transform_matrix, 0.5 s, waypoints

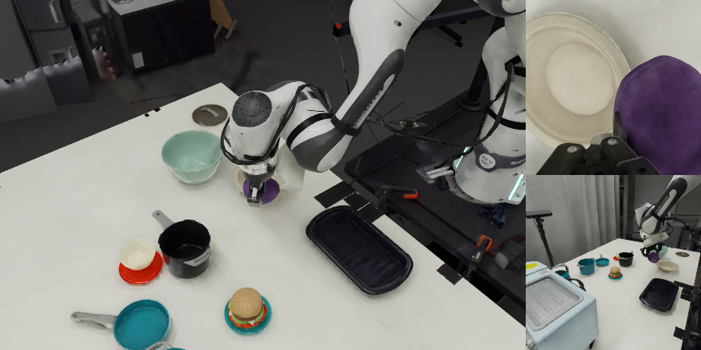R 488 -300 112, -23 -24 -94, 70 63 -34, 58. Camera 949 299 910, -44 -56 -70, -78 62 0
matrix: -0.676 0.699 -0.234 0.488 0.737 0.630 -0.245 -0.300 -0.024 -0.337 -0.941 0.112; gripper: 0.058

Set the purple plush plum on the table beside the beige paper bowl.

matrix: -0.658 0.705 -0.264 0.535 0.753 0.620 -0.222 -0.237 0.007 -0.344 -0.939 0.038; gripper: 0.018
